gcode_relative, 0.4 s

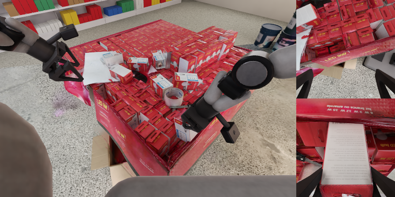R 349 -76 95, 24 21 -95, -71 70 -3, 55. L 471 298 213, 25 -52 -82, -90 -43 -1, 89. Base. Camera 68 61 500, 69 1 -73, 0 -100 -1

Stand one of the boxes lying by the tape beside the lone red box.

T1 G91 G1 X-5.0 Y-5.9 Z-8.4 A3.2 B-3.3 C0.2 S53.3
